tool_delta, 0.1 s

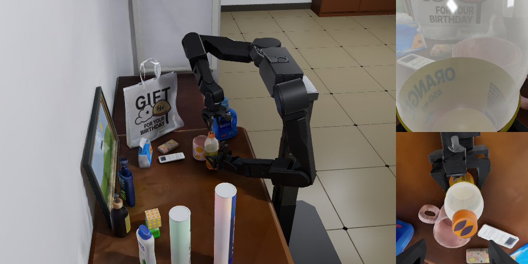R 74 1056 1600, 0 100 0, -76 0 -65, 57. L 67 1233 1604, -72 14 68, 69 1 73, 61. Camera 1312, 0 56 83, 100 0 0

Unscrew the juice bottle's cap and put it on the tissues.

R496503510500500500501 L500500500500500500460
